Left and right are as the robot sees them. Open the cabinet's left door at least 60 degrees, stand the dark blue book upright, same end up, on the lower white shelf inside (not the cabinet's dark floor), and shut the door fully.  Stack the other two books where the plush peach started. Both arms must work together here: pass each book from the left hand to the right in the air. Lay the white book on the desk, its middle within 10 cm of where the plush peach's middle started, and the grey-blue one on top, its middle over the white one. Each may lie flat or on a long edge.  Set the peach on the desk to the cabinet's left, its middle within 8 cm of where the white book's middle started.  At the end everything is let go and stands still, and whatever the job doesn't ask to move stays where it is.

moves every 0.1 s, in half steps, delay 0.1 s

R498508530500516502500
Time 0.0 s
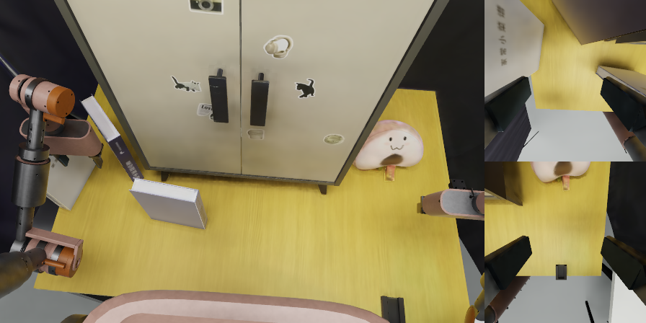C564 R606704324503596527600499492078e613702266 L396714356499600499600501496078e387694296

R495518560500532504500
R491526591498544506500
R490532609498554508500
R488534619499560510500
R487534623499564510500
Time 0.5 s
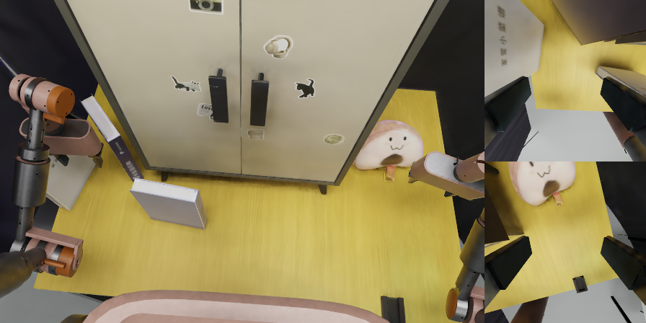C564 R606710347510597523586504450078e604698276 L396714356499600499600501496078e387694296

R488536621496564508500
R486538619496562508500
R486536621499562510500
R484534621499562510500
R484532613498556508500
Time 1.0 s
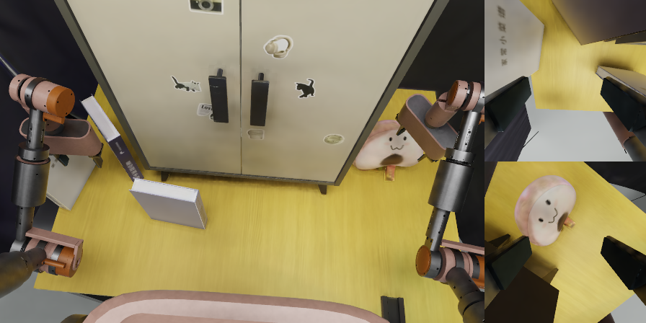C564 R605719379514598515541508409078e591686295 L396714356499600499600501496078e387694296

R485528601498548506500
R488524581498538506500e503424564
R489520561496528506500e513434551
R494510532498514504500
R494504508
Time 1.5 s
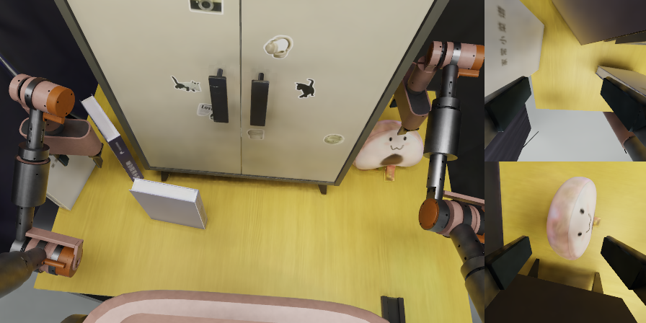C564 R603723397514599510510509401078e589670310 L396714356499600499600501496078e387694296

R496504500
R496504500
R496504500
R496504500
hold
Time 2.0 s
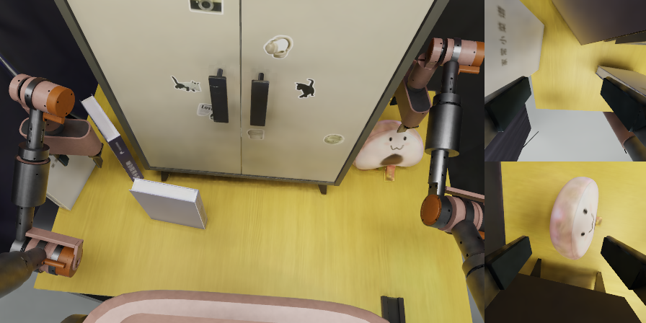C564 R603723398513599510510509401078e589668311 L396714356499600499600501496078e387694296

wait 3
R500508496496512498500
R500516494494524498500
R506558498496514498500
R512594505
R512598499
R512580499
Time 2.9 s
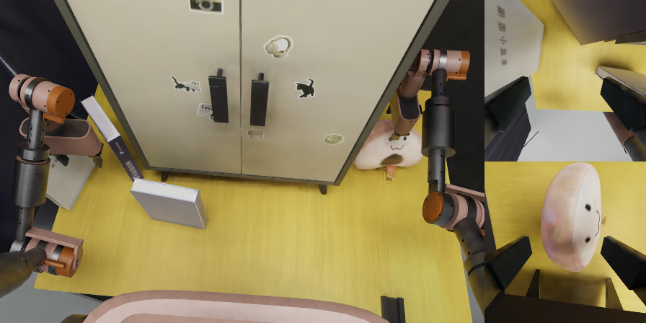C564 R604739398515599506500506400078e590667312 L396714356499600499600501496078e387694296

R510560501
R508546502
R504524500500500500460
R502506500500500500460
R500502500498500500460
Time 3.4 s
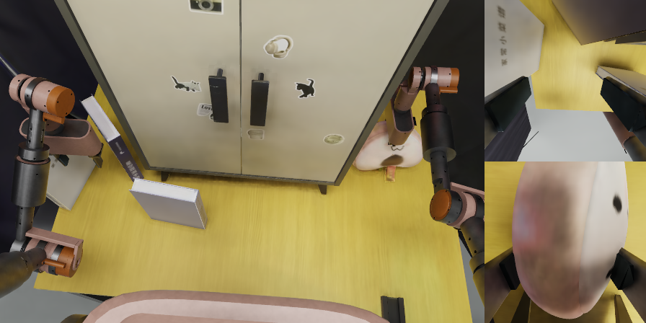C564 R606749399515599506500506400064e593666312 L396714356499600499600501496078e387694296

R500498500500500500460
R500500498500500500460
hold
R499480482
R496462462
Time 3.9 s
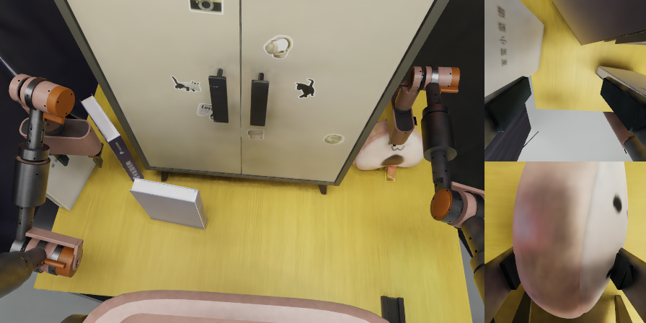C564 R606747397515599505500506400064e592669310 L396714356499600499600501496078e387694296

R497466442
R496478428
R494490434
R495494448
R498500470
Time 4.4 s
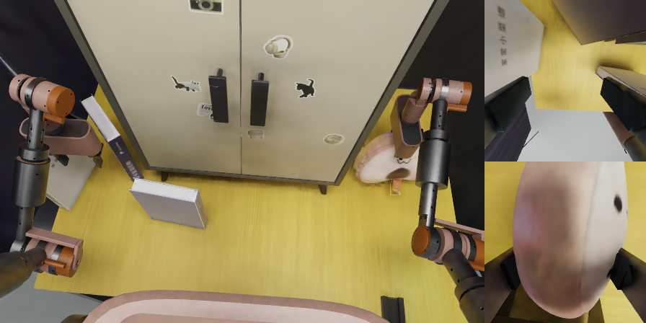C564 R605742382515599505499505400063e588683299 L396714356499600499600501496078e387694296

R500500492e510510491
Re512502497
hold
hold
hold
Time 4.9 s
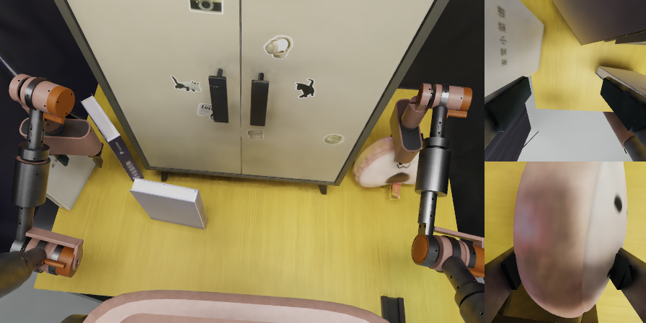C564 R605742381515599505500506400063e588687295 L396714356499600499600501496078e387693296

hold
R488492471502492502490 L486490503502502498500
R477484441504484504490 L470478506506506498500
R461480414506478506490 L456470506510508497500
R448478397508474506490 L446466507512510497500
R438482391506472506490 L436466505514510495500
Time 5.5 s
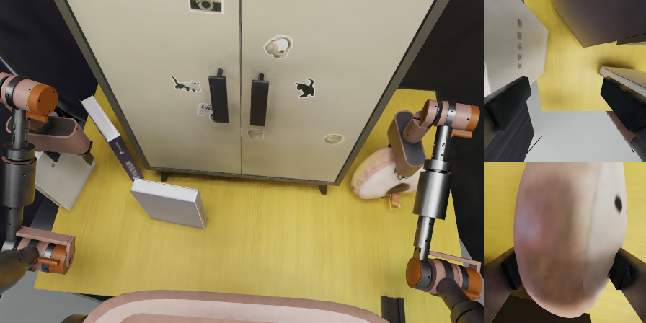C564 R598737365510599512515510402063e587696282 L388709357501600505599499489078e381693295

R432484391506472506490e503550404 L428466504518512495500
R422490396506472506490e505544406 L428478500520512495500
R415494400506470504490 L430488496520514495500
R405504409502472504490 L439502491520512497500
R393510418502472504490 L445512489520510497500e479524439
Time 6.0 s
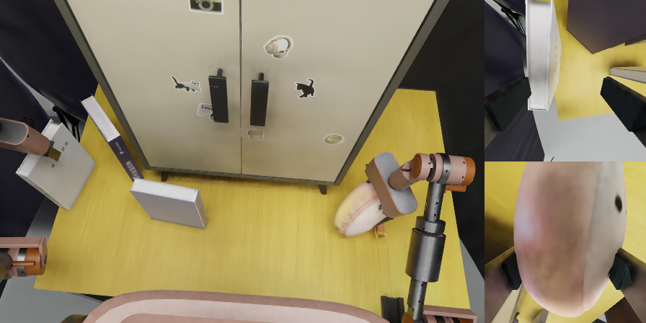C564 R577735339502598518539516409062e584707260 L371703357508597522597498476078e369693288

R388512426500472500490e485514443 L459520486518508497500e493526442
R386512430498472496490e490508462 L469522488514504497500
R384512436494472492490 L477520487510504497500
R385512440491474490490 L483518489508504500500
R381508444489474489490 L492510494
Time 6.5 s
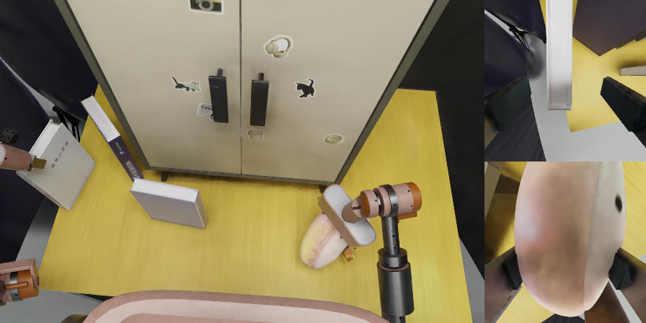C564 R548738323502599515560511421062e576708250 L364708355511594533595499469078e367698277

R377508445487474487490e462488530 L498504496
R377510449487474485490e462484542 Le516504503
R385512454487472483490 Le518504507
R406520461489480487490
R424524470491484490490
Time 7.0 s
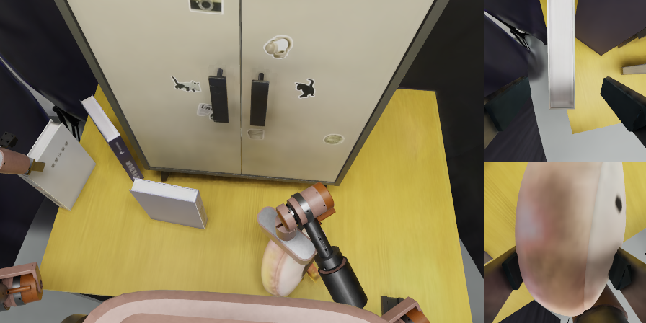C564 R519742309513599505576493435061e564705255 L363709354511594534595500469078e368699275

R447528479494488492490e488488531
R465530486496494494490e506492536
R482526493498494496490
R494524496 Le518504507
R498514498 Le518504507
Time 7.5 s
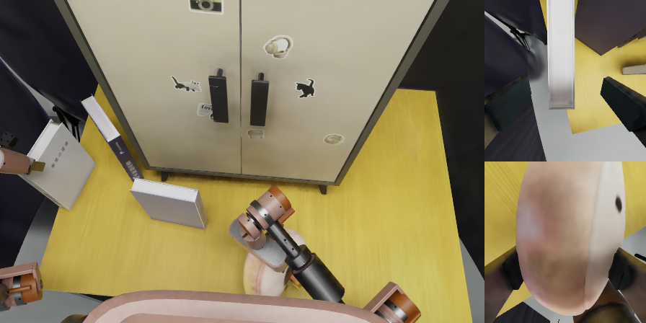C564 R511749307517599502579488440061e561703259 L363709354511594533595500468078e369699275

R500504498e511500513
R500500498e511500513
hold
hold
hold
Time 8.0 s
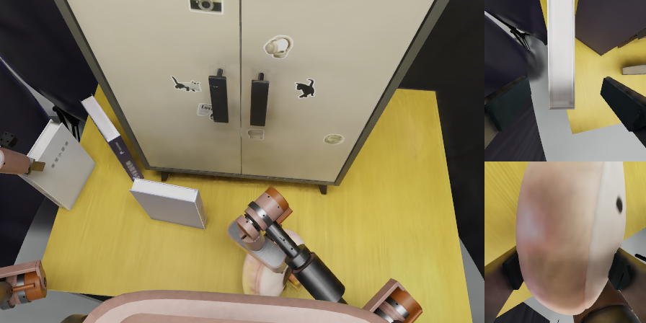C564 R510749306517599502579488440061e562703260 L363709354511594534595500469078e370700276

hold
hold
hold
R500502500500500500518 L498524508502500500490
R498500500500500500518 L499546518502500498490
R496480500500500500511 L501558516
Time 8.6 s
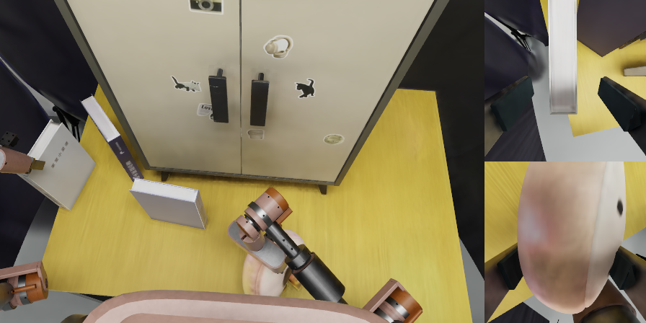C564 R510749306517599502579488440078e562702262 L363713356512593535595500469070e371701274

R494460500e506490536 L501554516
R488440503502498504500e506486546 L501546514500498500500
R486428505502496506500 L503538512e522510491
R482420507505496514500 L502522504500500500460e518506497
R478414509507492522500 L502506500500500498460
